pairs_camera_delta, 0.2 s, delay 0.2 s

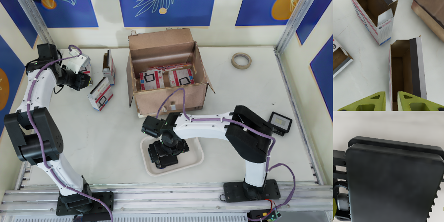R 5 174 956, -6 53 85, 94 -26 23, 93. L -322 -125 964, 34 -5 94, 86 41 -29, 8. Camera 942, -1 -51 -86

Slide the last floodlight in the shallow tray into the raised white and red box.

R: position x=+2 y=+1 z=+7 rotation rx=+0.3 ry=+0.3 rz=+0.5 | L: position x=-24 y=+28 z=-30 rotation rx=+16.9 ry=+5.8 rz=-1.8 grip=+60
